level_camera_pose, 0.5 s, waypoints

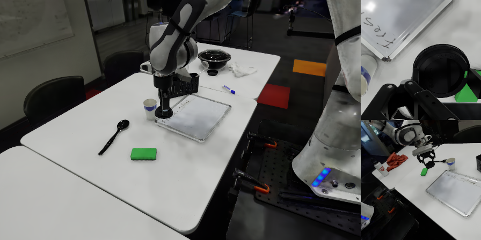R -72 501 778, -2 100 1, 22 1 -98, 68. Camera 654, 0 58 81, 100 0 0
R482625445498600501522501402068

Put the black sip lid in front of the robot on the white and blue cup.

R468627460500600500528500404068
